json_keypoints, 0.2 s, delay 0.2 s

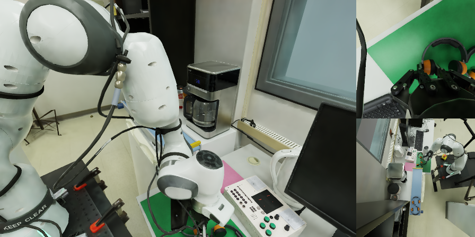R 387 -302 42, -1 1 -100, 64 77 0, 35. Camera 106 -503 697, 59 64 -50, 73 -68 -1
{"arm": {"points": [388.7, -302.6, 162.5, 369.8, -323.1, 42.6, 405.1, -280.7, 42.4]}}

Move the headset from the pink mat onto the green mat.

{"arm": {"points": [393.4, -306.6, 157.0, 370.7, -333.1, 37.0, 415.6, -279.3, 37.0]}}
